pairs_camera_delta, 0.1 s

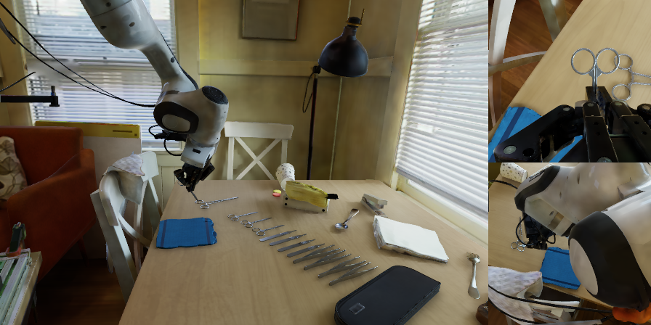R -171 77 961, -29 71 64, 79 -20 58, 4. Camera 432, 3 -96 -27

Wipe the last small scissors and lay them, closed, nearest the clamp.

position x=+21 y=+9 z=+13 rotation rx=-4.1 ry=-12.5 rz=-4.6 grip=-4
